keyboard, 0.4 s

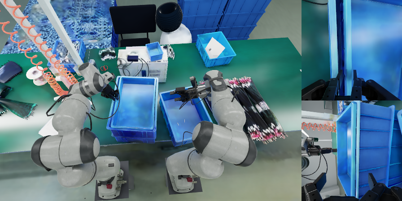R 132 931 549, -90 42 6, 42 91 -3, 88. L -266 982 566, 31 95 -2, 95 -31 -5, 26. Camera 1347, -1 87 49, 100 1 0

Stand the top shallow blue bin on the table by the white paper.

R> d1 r1 w1 L> d11 f13 s1
